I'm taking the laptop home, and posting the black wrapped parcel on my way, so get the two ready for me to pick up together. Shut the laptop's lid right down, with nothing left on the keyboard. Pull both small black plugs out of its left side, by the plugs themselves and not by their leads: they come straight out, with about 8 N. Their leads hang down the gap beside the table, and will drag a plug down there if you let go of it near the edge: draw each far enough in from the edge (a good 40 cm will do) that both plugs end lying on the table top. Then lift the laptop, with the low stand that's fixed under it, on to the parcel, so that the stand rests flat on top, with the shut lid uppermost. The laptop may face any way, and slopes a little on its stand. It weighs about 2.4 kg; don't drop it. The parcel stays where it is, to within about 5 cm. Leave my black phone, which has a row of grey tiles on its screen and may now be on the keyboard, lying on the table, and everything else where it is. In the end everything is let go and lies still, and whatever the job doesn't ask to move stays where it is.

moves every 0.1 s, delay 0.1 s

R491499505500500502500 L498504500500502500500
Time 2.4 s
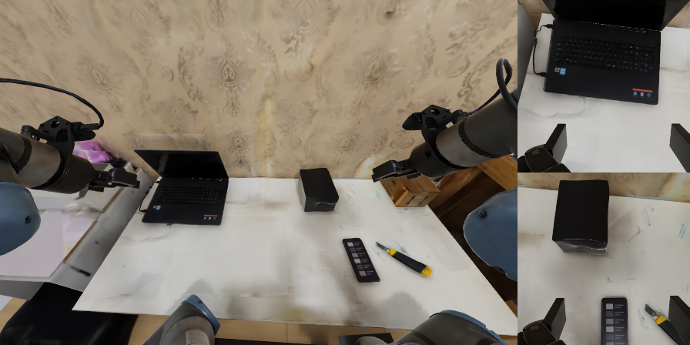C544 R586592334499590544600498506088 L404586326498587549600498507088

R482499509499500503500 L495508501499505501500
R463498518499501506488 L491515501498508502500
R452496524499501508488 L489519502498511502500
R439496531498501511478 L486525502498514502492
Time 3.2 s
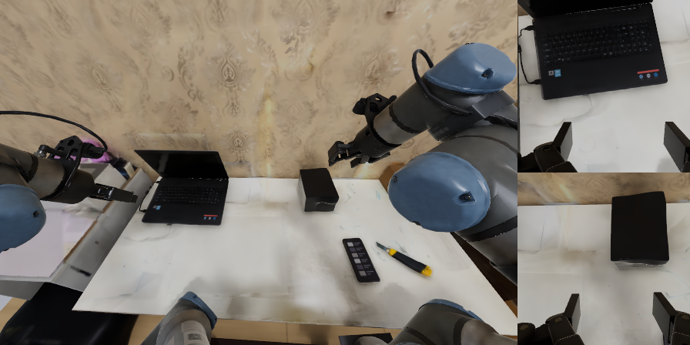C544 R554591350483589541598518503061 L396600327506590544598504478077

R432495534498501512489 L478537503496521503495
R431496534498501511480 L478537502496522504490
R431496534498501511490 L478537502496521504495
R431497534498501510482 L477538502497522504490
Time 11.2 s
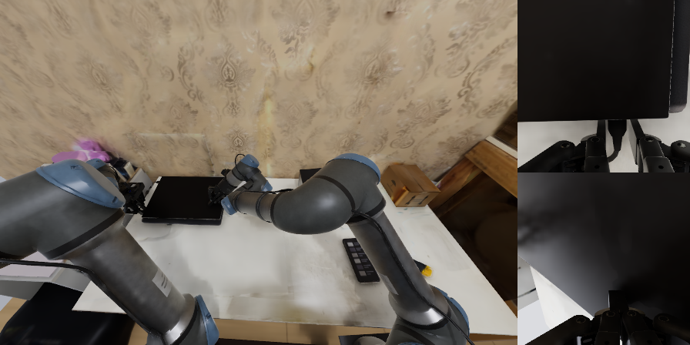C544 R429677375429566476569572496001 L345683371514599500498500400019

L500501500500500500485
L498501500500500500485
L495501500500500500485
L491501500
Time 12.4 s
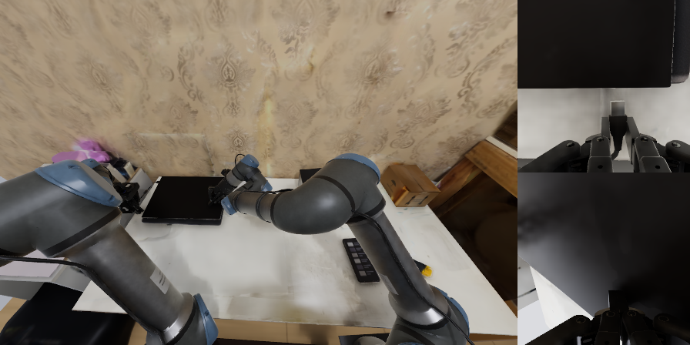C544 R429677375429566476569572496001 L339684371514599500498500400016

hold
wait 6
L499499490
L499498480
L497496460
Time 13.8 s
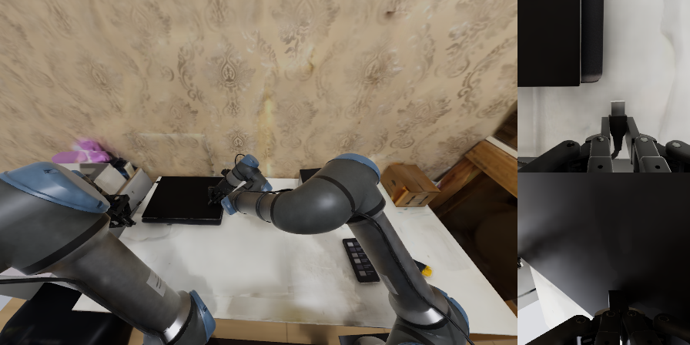C544 R429677375429566476569572496001 L338682349514599499498500400016

L509493430
L526493438500500496490
L540494445500500495490
L556496461500500493490
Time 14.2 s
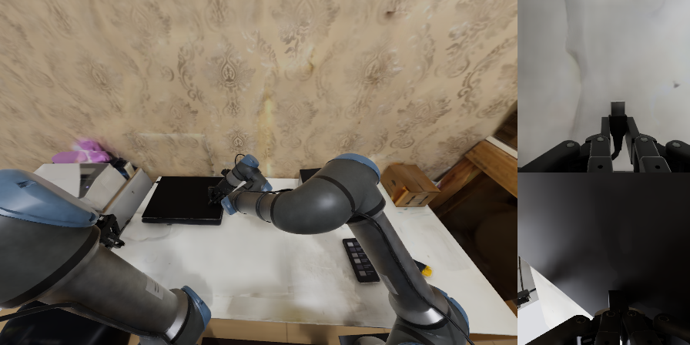C544 R429677375429566476569572496001 L344680325517599499498499400016

L564497472500500493490
L570498486500501492490
L572499492500501491490
L573500496500501491490
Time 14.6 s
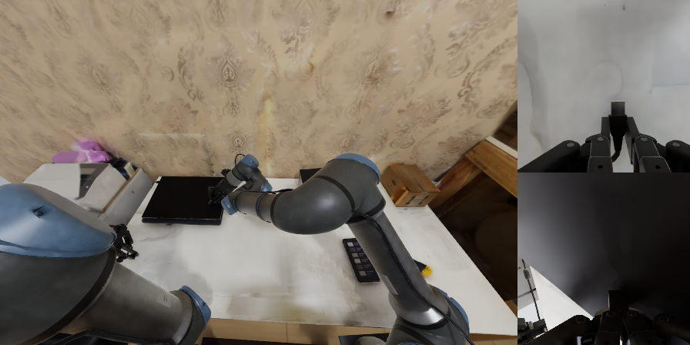C544 R429677375429566476569572496001 L368679315527596499497499400016

L573500497500500491490
L573499497500500491490
L573500497500500491490
L574500497500501492490
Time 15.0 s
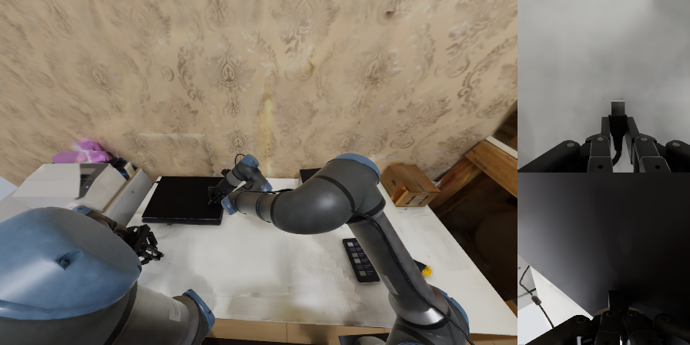C544 R429677375429566476569572496001 L395679314538593498497499400016

L574500497500501492490
L574500497500500491490
L573500497500500491490
L573500497500500491490
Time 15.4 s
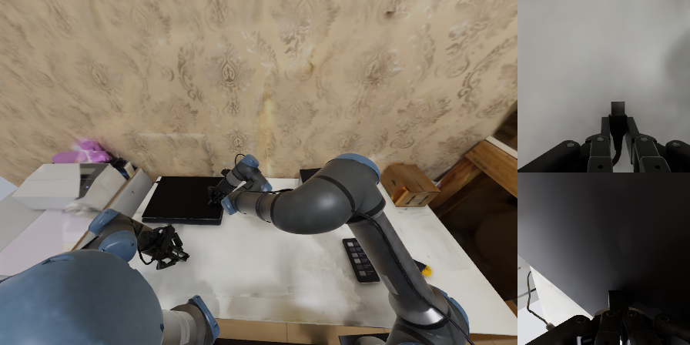C544 R429677375429566476569572496001 L422679312548588498497500400016

L573499497500501492490
L571500497500501492490
L570500497500501492490
L560505497500500493490
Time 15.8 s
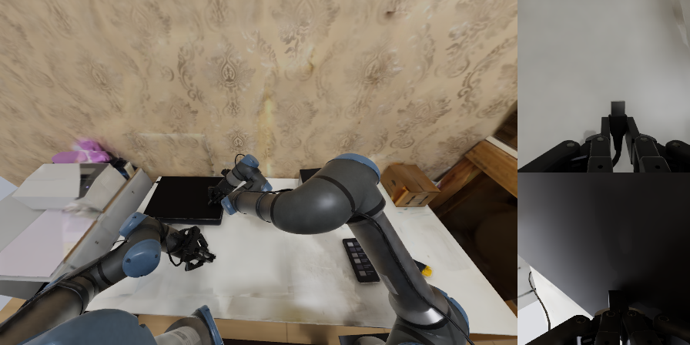C544 R429677375429566476569572496001 L448679311557582497496500400016

L551510497500500495490
L536516498
L528518499
L520517500
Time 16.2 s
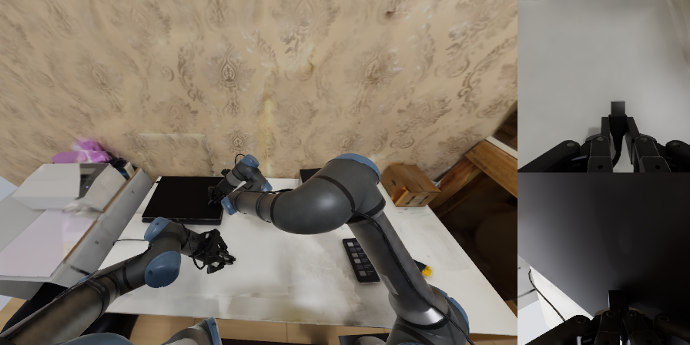C544 R429677375429566476569572496001 L465683310561579497495500400016

L517516499
L510509499500500499521
L504504500500500499521
L500499501500500499521
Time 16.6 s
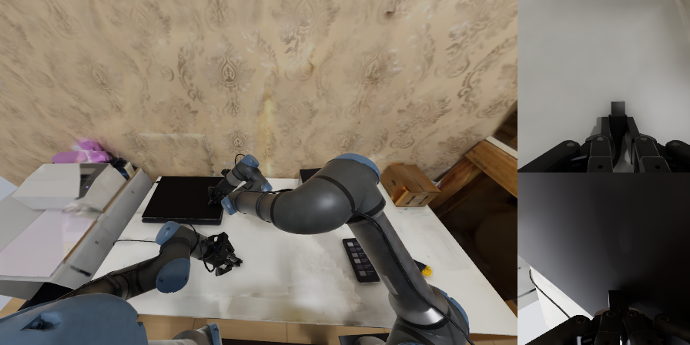C544 R429677375429566476569572496001 L471688310561579497495500400020

L500500501500500500512
hold
hold
hold
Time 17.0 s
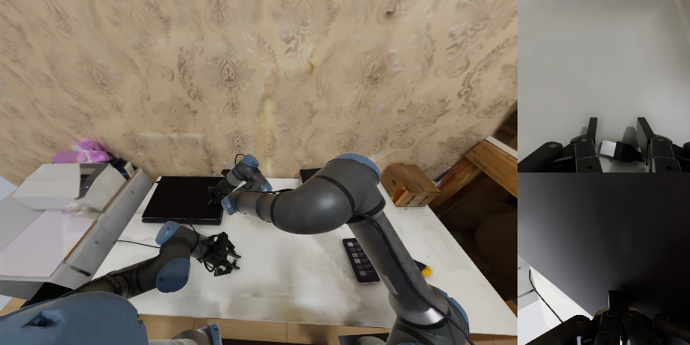C544 R429677375429566476569572496001 L471688310562579497496500400036

hold
hold
L494492500
L487484500
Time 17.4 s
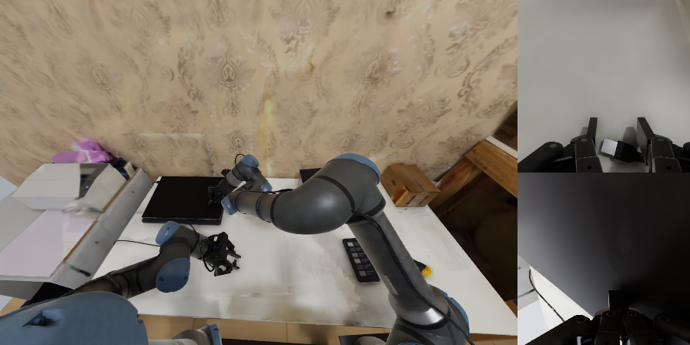C544 R429677375429566476569572496001 L471687310562579497495500400036

L475468502
L468460502
L461453506
L458454508
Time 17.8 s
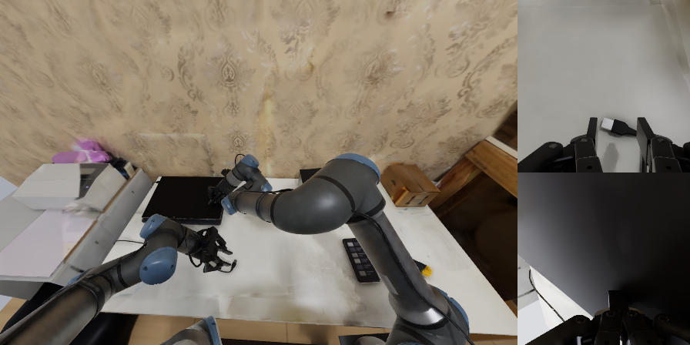C544 R429677375429566476569572496001 L462676311562579497495500400036

L452461520500500503500
L448468529500499505500
L446481542500499507500
L446489547501499508500
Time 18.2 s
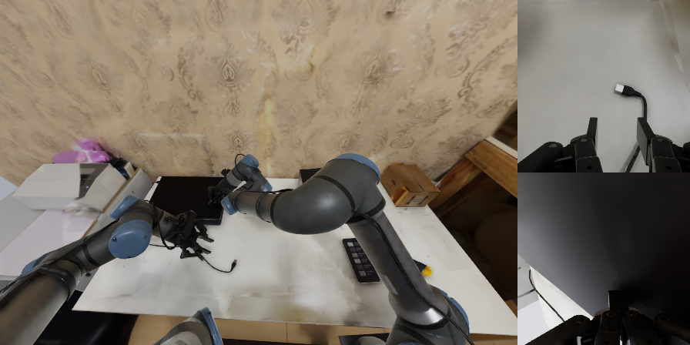C544 R429677375429566476569572496001 L444662319558581497496500400036

L446495552501500509500
L445495553500500509500
L445496553500499508500
L445496553500499508500
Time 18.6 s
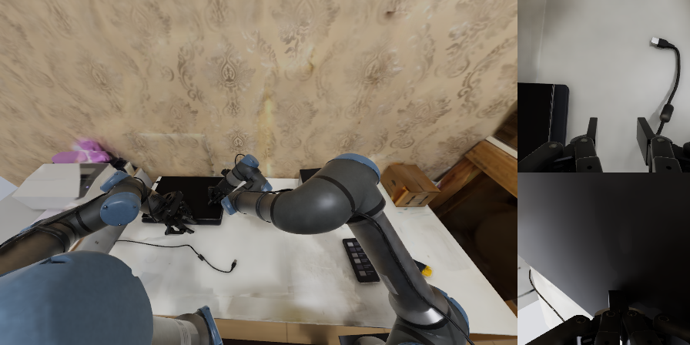C544 R429677375429566476569572496001 L424660337549587498496500400036

L446496553500499508500
L445495554500500509500
L446496553500500509500
L446496553501500509500
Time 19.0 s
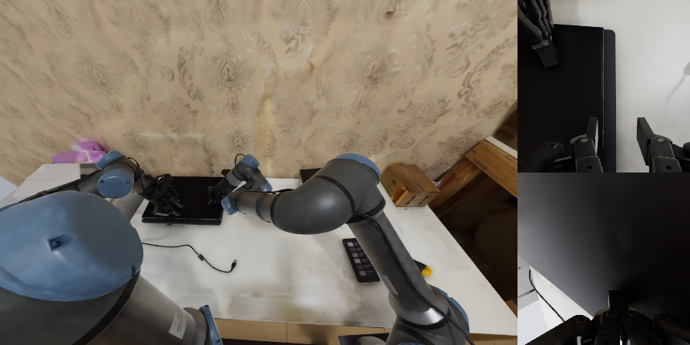C544 R429677375429566476569572496001 L404658357540592498497500400036

L446497553500499508500
L446497553500499508500
L446496553500499508500
L446496552500500508500
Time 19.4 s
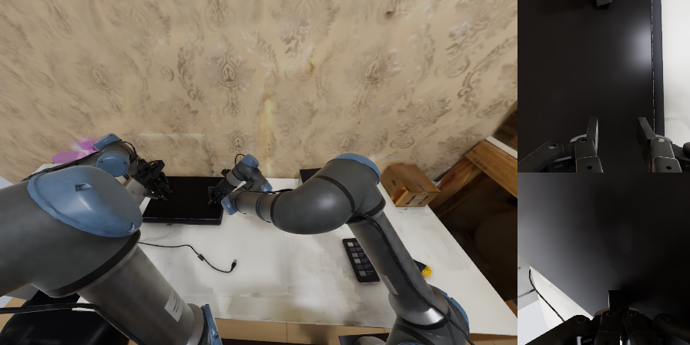C544 R429677375429566476569572496001 L384656376530596499497500400036

L446496552500499508500
L446497552500499508500
L447502553500499508500
L447508552500500507500
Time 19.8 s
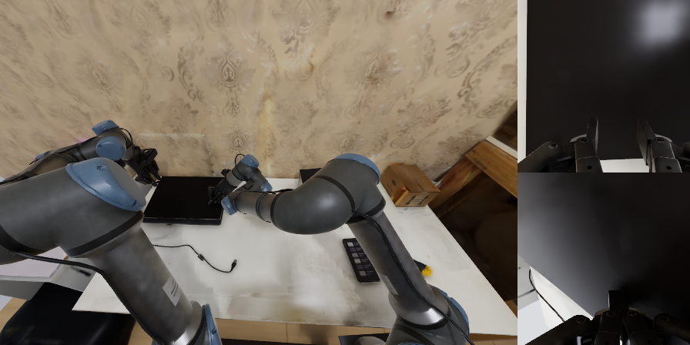C544 R429677375429566476569572496001 L364655396519598499498500400036

L453518546500500504500
L460524539
L471523526
L480518519
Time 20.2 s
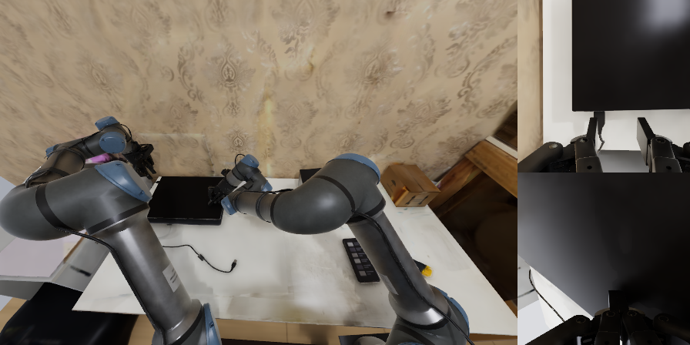C544 R429677375429566476569572496001 L348661412515599500498500400036

L491509508
L496504503
hold
hold
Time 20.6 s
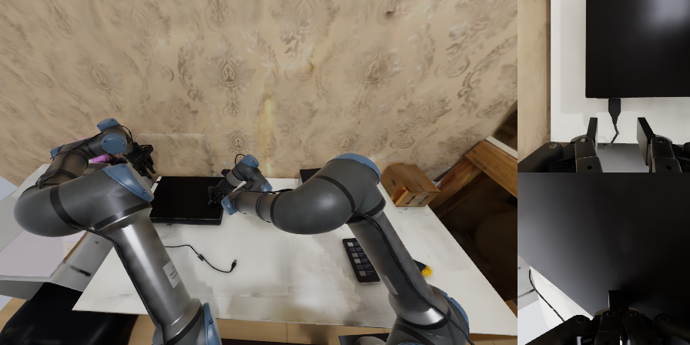C544 R429677375429566476569572496002 L344664416515599500498500400036

L500508499
L500516499
L501524499
L502528500
L503526500
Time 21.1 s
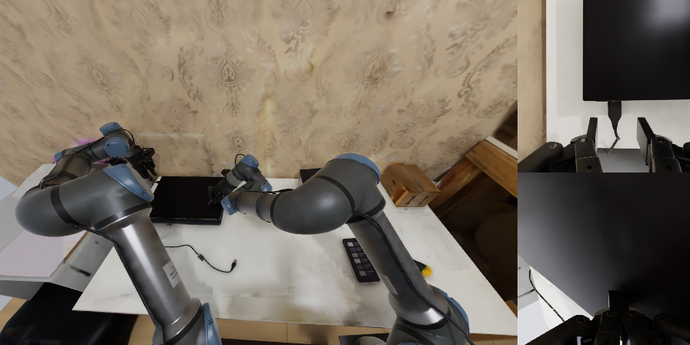C544 R429677375429566476569572496002 L345670415515599500498500400036

L503522500500500501500
L503518500
L503516500
L502509500500500500486
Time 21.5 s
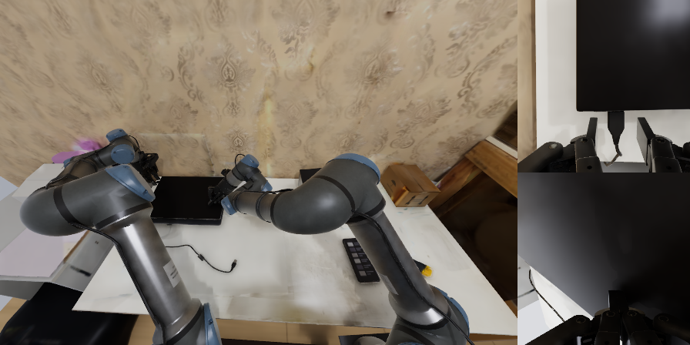C544 R429677375429566476569572496002 L345677415514599500498500400036

L502505500500500500486
L501502500500500500473
L501500501500500500486
L501500500500500500479
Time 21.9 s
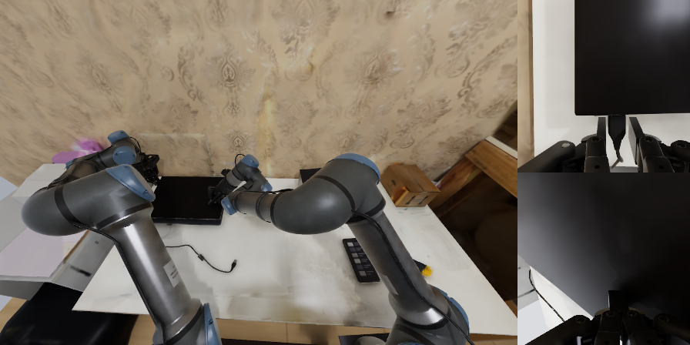C544 R429677375429566476569572496002 L345679415514599500498500400018

L501500500500500500485
L499500500500500500485
L496500500500500500485
L492500500
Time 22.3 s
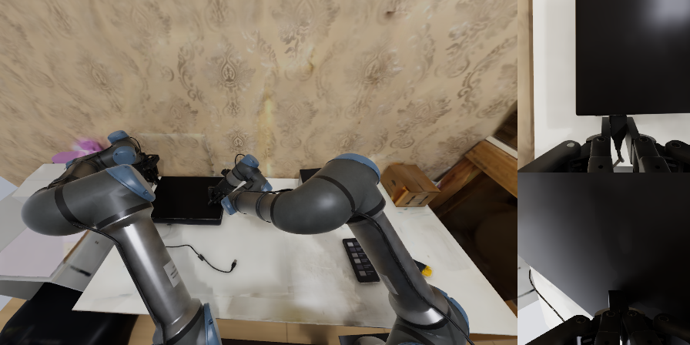C544 R429677375429566476569572496002 L345679415514599500498500400015

L488500500
L483500500
L483500500
L488501500
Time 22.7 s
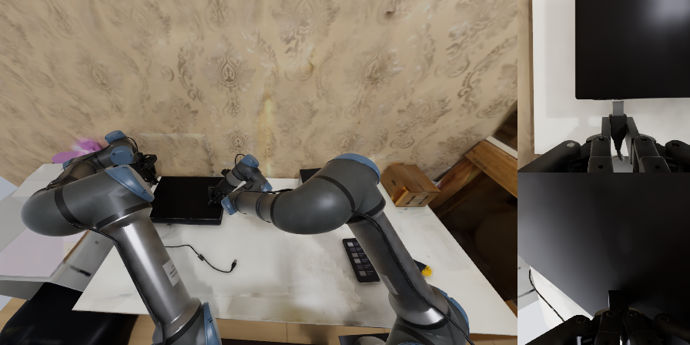C544 R429677375429566476569572496002 L341678415514599500498500400015

L494501500
hold
hold
hold
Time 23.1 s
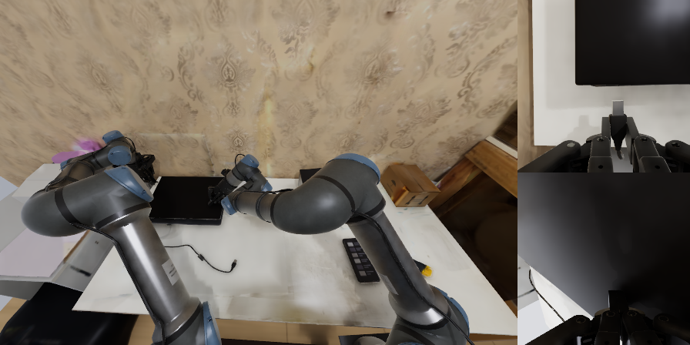C544 R429677375429566476569572496002 L340679415514599500498500400015

hold
hold
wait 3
R503492501 L500500489
R506484501 L499500478
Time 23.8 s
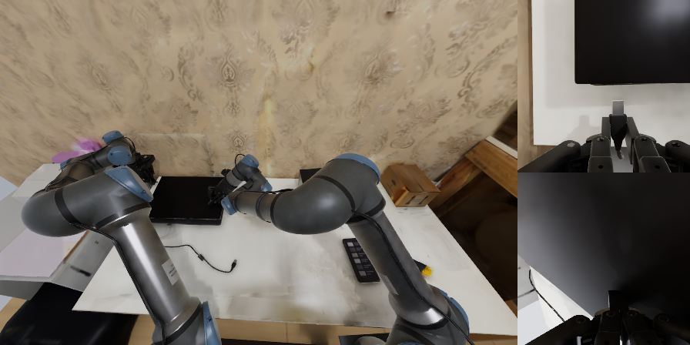C544 R429677375429566476569572496002 L339679415514599500498500400015

R514479504505504502514 L498499456
R520481506509508503508 L497497444
R526491509515513505524 L496497430
R528498510518516505513 L496497427
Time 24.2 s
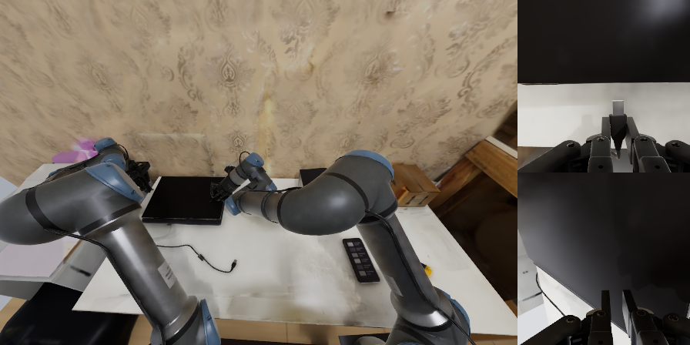C544 R435671377426566485567574497012 L339679399514599500498500400015

R530504511520518506532 L496498424
R530502511520518505520 L497497425
R526502509517515505527 L498497425
R523501508515514504515 L499498425
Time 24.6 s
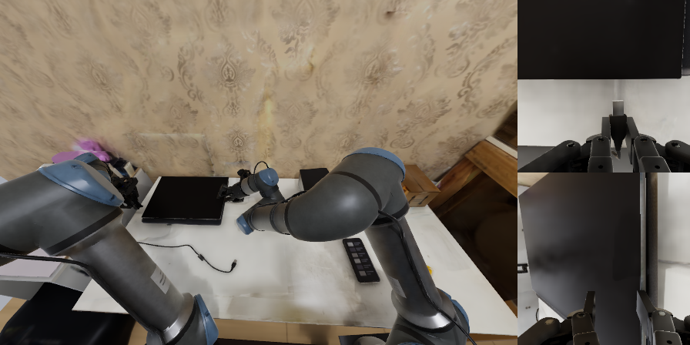C544 R445672381422560518561579502041 L337679371514599500498500400015

R515501506511510503516 L509498426500500498490
R512503504508507502506 L518498428
R505502501504503501505 L539498439500500495490
R502501500 L551499450500500494490
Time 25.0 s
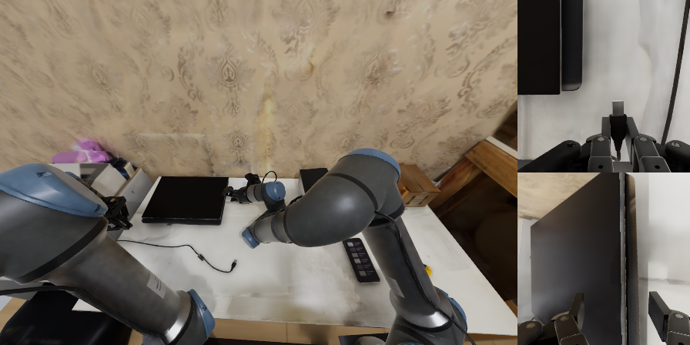C544 R451672383423553535559581506059 L342679344516599499498500400015

L567499468500500491490
L572499479500500491490
L577499491500501491490
L577500494500501491490
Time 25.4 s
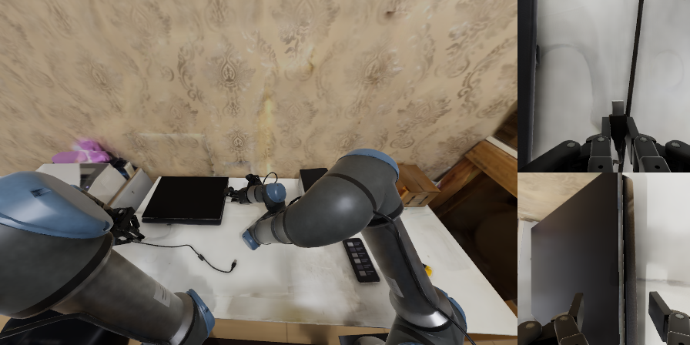C544 R451672383423553536559581506059 L365679333526596499498500400015

L578500496500501491490
L578500496500500491490
L578500497500500491490
L578500497499500490490
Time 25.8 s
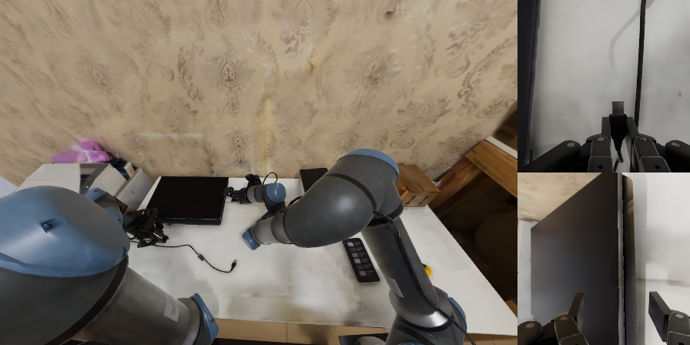C544 R451673383423553536559581506059 L393679331537593499497500400015

L578499496499501490490
L578499496500501491490
L578499496500501491490
L578500496500500491490
